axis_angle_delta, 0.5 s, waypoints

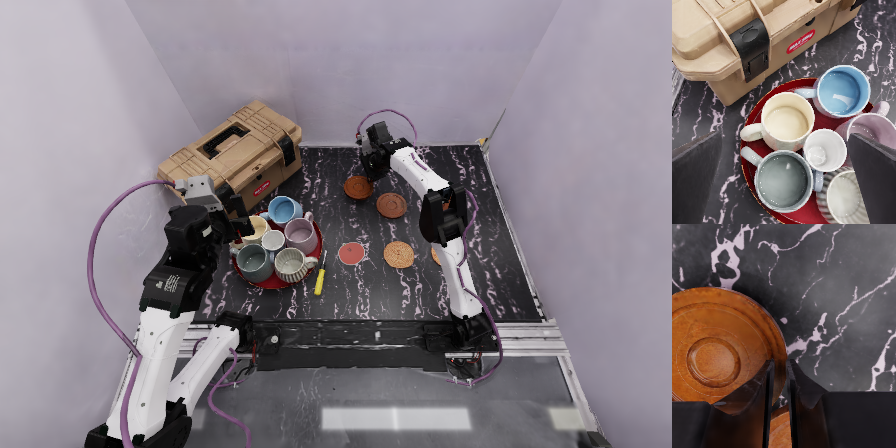R 541 -83 52, 47 25 -85, 45 -89 -1, 11. L 235 304 287, 92 15 -36, 18 -98 5, 92. Camera -126 23 852, 51 2 -86, 0 -100 -3

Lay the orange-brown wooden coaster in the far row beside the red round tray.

right position: 0.3 0.1 0.9; rotation: 0.28 -0.96 0.01 1.6; gripper: 0.0
left position: 0.0 0.0 0.0; rotation: 0.05 -0.99 0.10 0.1
